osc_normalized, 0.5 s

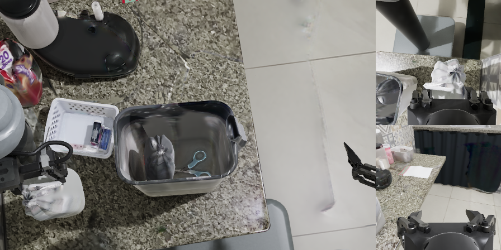R 310 -328 243, 81 22 -54, 27 -96 2, 89. L 279 250 343, -18 -3 -98, -12 99 -1, 60. Camera 115 33 1337, 23 -3 -97, -14 -99 0

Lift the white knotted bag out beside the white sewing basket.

[0.000, 0.000, 0.000, 0.000, 0.000, 0.000, -1.00, -0.014, 0.046, -0.455, -0.001, 0.054, 0.005, 0.56]
